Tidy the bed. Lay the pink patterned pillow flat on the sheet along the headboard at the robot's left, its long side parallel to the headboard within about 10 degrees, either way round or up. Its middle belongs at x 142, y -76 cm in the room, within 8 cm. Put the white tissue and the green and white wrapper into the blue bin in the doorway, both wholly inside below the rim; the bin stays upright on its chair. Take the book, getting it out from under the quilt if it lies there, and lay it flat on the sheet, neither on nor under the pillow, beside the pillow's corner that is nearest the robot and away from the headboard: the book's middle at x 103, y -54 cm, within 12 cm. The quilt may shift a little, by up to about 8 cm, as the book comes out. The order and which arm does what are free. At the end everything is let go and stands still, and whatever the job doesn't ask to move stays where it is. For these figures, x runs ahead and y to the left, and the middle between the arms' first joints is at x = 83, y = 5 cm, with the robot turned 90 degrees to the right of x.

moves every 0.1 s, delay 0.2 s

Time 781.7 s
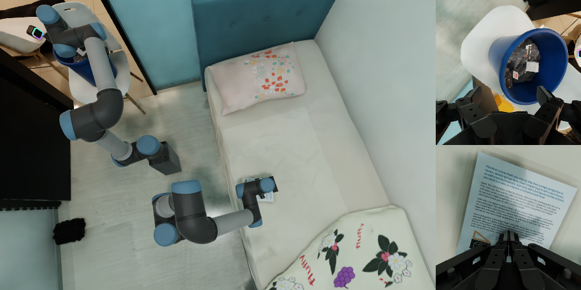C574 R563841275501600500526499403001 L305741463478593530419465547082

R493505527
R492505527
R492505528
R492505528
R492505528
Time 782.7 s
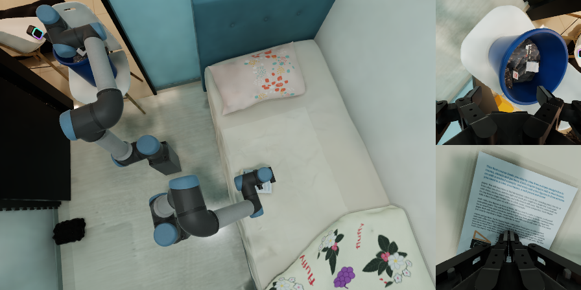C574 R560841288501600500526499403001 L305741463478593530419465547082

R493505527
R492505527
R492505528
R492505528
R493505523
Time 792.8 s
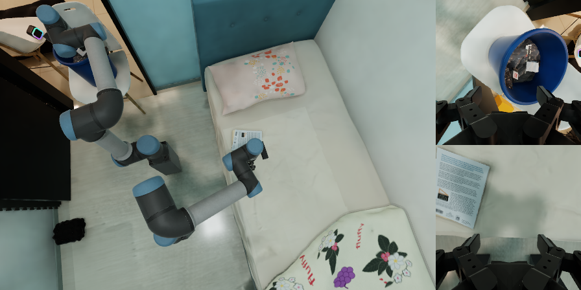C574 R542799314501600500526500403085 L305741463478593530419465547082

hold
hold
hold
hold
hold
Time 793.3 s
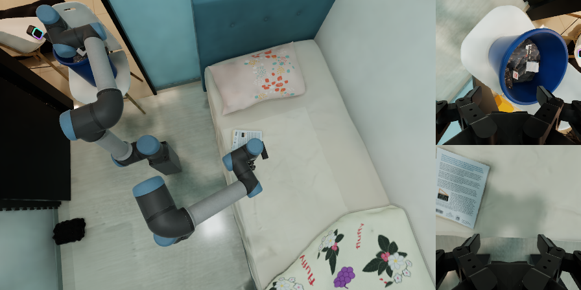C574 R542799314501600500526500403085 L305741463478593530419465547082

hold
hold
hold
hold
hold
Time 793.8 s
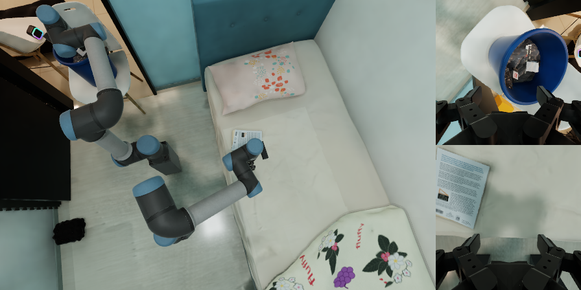C574 R542799314501600500526500403085 L305741463478593530419465547082

done
